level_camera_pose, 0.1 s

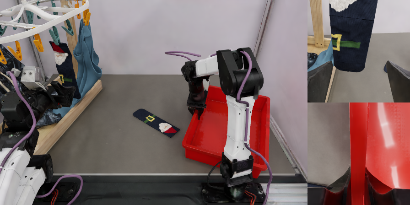R 189 669 814, 22 94 27, 93 -12 -35, 13. L -312 445 691, 24 -20 95, 95 -13 -27, 79. Camera 712, 0 59 81, 100 0 0
R547667453522594527593488465013 L422611423524480595595487473079

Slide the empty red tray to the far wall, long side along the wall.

R542667454511594532599489497000 L422611423524480595595487473078
